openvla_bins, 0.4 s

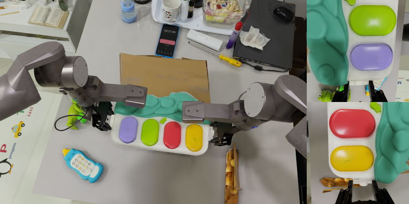R 173 87 702, -19 35 92, 10 -92 37, 38. L -128 51 719, 19 46 87, -10 89 -45, 38. Camera 927, 0 -40 -92

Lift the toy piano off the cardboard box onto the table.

124 200 118 129 128 130 0 124 197 120 128 129 130 0
